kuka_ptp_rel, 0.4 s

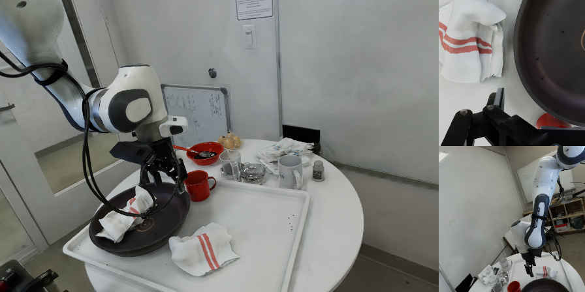R joints -9 23 8 -131 -10 153 10, 530 5 159, -1 -2 -100, 2 100 -2, 89. Camera 139 -517 585, 69 57 -45, 57 -81 -14

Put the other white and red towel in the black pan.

PTP_REL {A1 -7.09, A2 1.87, A3 -1.78, A4 1.36, A5 1.01, A6 0.71, A7 -9.80}
